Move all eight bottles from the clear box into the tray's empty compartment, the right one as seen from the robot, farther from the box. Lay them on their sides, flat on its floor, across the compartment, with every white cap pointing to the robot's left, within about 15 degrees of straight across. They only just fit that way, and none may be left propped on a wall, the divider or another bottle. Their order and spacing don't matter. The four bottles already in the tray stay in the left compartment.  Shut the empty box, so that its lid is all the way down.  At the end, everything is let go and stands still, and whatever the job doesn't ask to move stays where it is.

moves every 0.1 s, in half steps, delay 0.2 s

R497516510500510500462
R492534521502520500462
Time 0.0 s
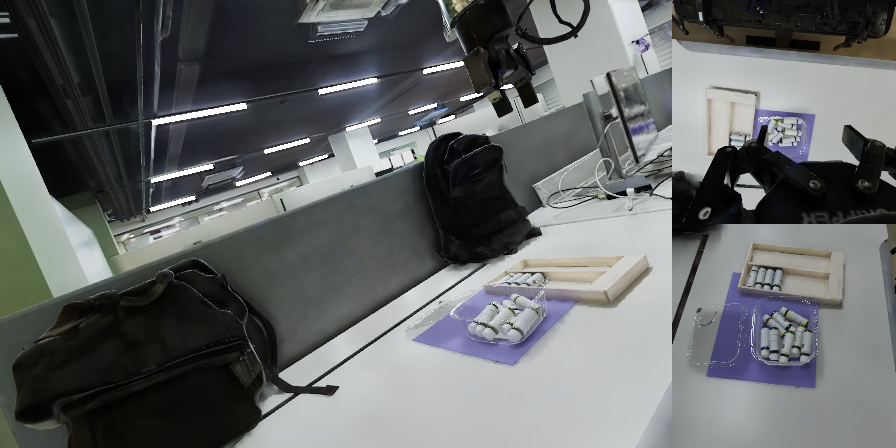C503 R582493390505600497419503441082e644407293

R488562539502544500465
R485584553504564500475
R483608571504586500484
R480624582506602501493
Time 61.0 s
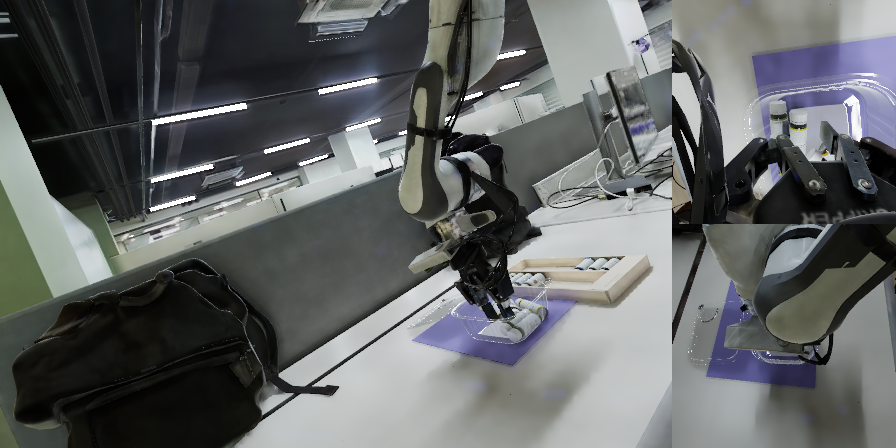C503 R557582420509597476461526588037e592433364

R489536513502498500500
R489530513
R489526513
R499508494500500500493
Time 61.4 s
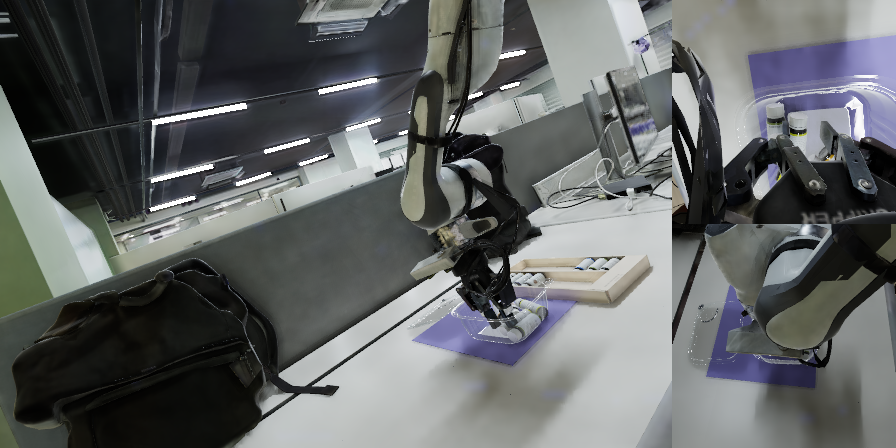C503 R557585420509597476460526588037e591435365

R509492475502500502493
R508498481500500500490
R507500493500500496495
R502502498500500496472
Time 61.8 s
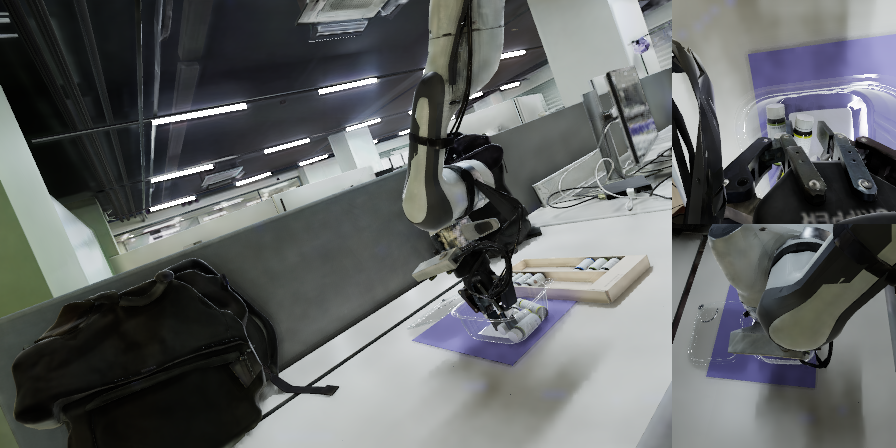C503 R558586419509597476460526588029e591435365

R500504500500500496476
R500504500500500496478
R500504500500500496478
R500504500500500496479
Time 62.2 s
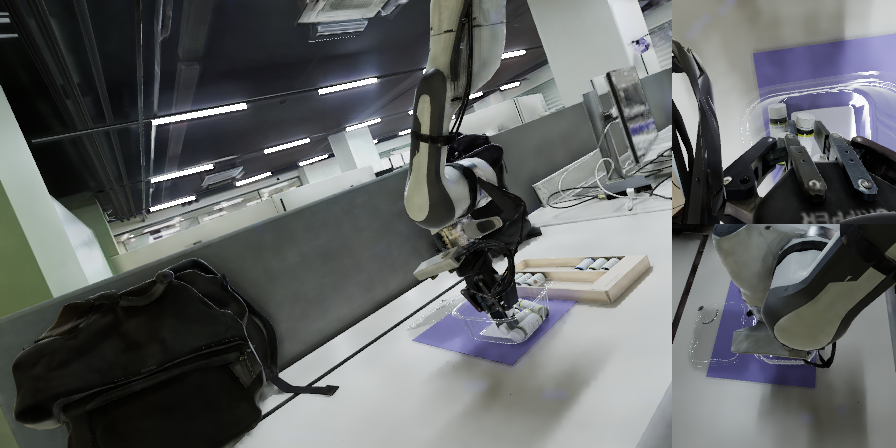C503 R558585418509597476460526588022e591434364

R500504500
R500504500
R500504500
R500504500
R500504502
R500504502
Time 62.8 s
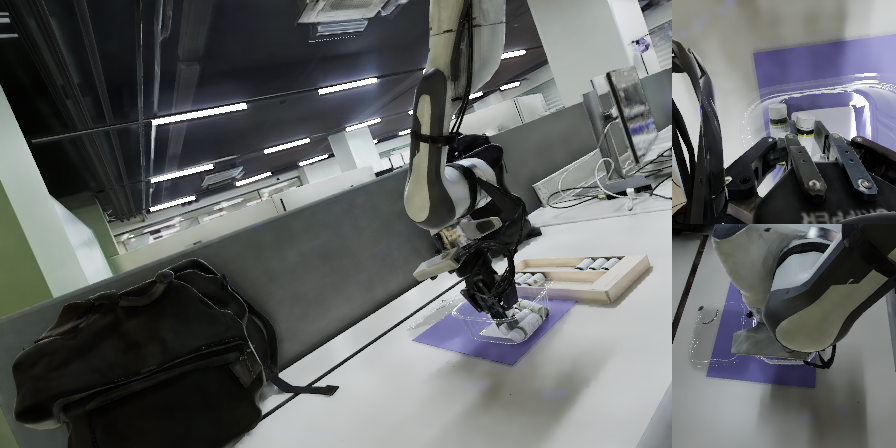C503 R558585418510597476460526588022e591434364

R500504502
R500504502
R500504502
R500504502
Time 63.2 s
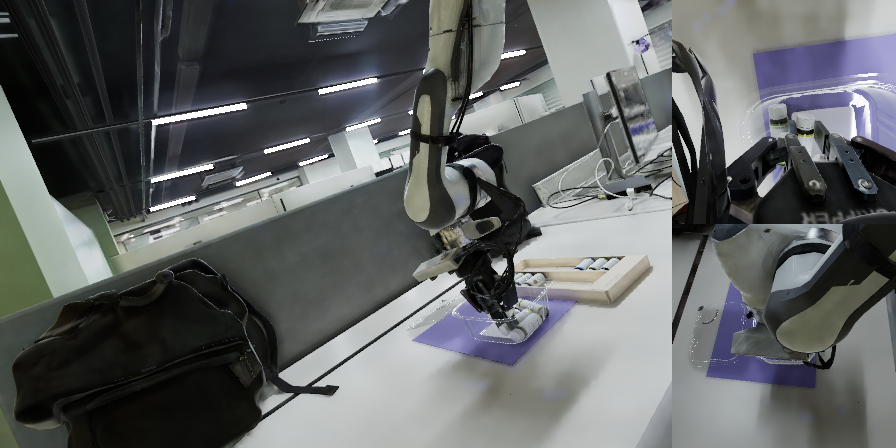C503 R558585418511597477461526588022e591434364

R500504502
R500504502
R500504502
R500504502
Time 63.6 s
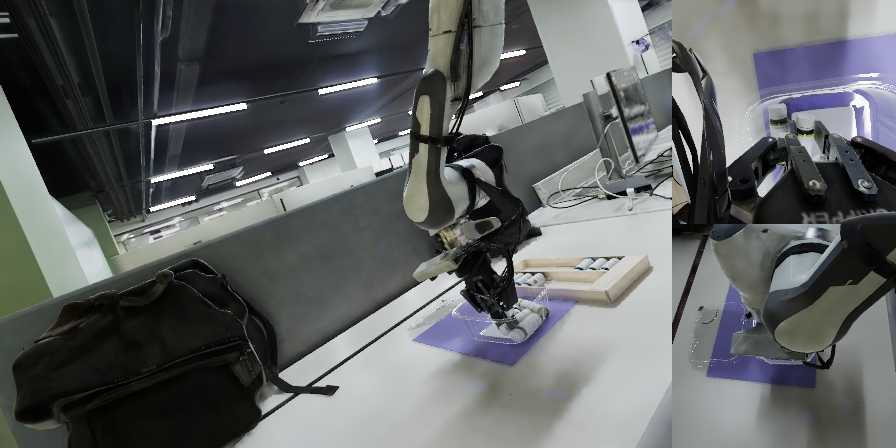C503 R558585418511596476461526588022e591434364

R508484499
R515464495
R518436498504500498490
R522406500508500501490
R529372513518498504490
R538350522527498509490
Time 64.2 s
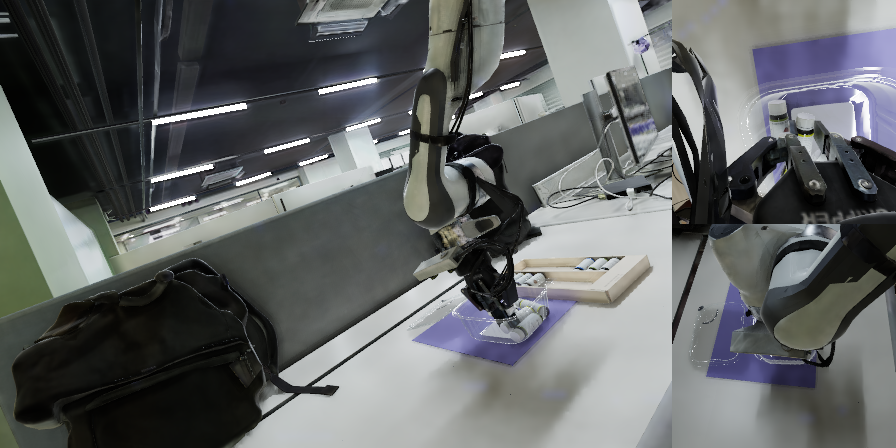C503 R559584419512597477461526588021e592433363

R575388552514496497490
R609434577499494488490
R636472584488494479490
R644494591482492476490
